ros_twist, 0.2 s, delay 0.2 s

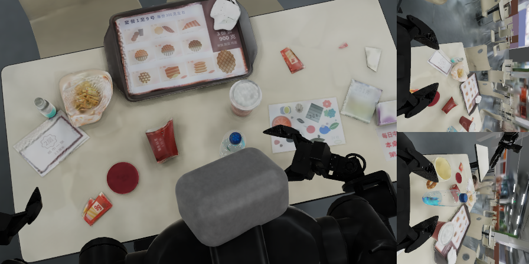R 257 -135 151, 46 78 -42, 87 -50 0, 92. L 266 456 230, 76 -28 -59, -35 -94 0, 92. Camera 48 55 1422, 21 -4 -98, -18 -98 0

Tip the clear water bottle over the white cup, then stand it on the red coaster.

right_twist: {linear: {x: 0.023, y: 0.048, z: -0.022}, angular: {x: 0.00, y: 0.00, z: 0.00}}
right_gripper: {position: 0.092}
left_twist: {linear: {x: 0.000, y: 0.000, z: 0.000}, angular: {x: 0.00, y: 0.00, z: 0.00}}
left_gripper: {position: 0.092}
